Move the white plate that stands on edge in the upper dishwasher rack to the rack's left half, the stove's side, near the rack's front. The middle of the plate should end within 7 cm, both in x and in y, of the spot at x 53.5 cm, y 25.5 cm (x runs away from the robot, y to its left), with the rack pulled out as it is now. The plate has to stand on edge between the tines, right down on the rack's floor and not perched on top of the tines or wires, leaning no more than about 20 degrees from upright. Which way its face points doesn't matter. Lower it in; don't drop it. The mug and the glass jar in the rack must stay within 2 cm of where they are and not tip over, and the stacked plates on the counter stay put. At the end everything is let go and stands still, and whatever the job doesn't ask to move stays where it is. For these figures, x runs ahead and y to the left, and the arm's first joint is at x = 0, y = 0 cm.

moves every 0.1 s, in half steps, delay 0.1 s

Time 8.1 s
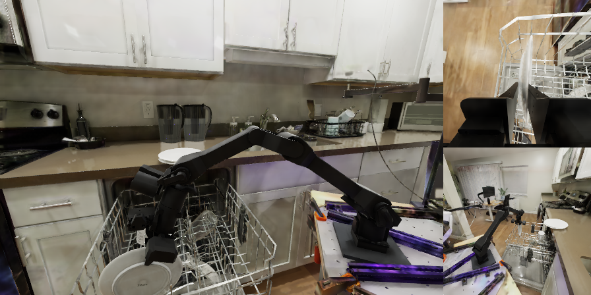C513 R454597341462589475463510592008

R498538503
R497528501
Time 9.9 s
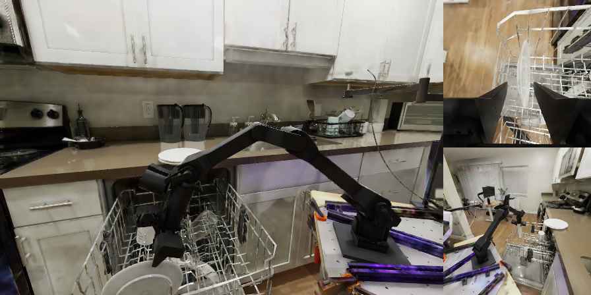C513 R458594345461589475463510592045

R530420509
R520442505
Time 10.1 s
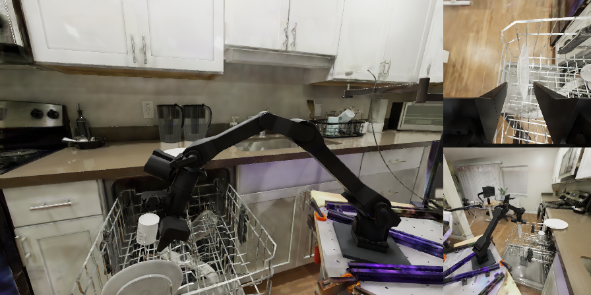C513 R461585346461589475463510592045

R512460503
R506484501
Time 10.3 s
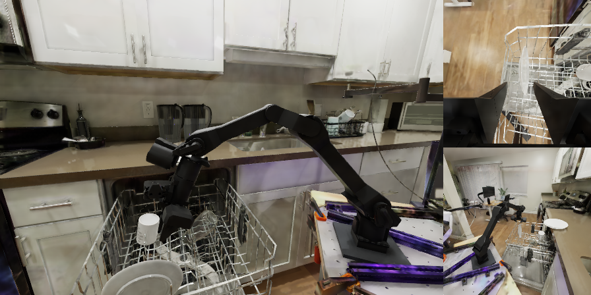C513 R462579346461589475463510592045

R503496502
hold
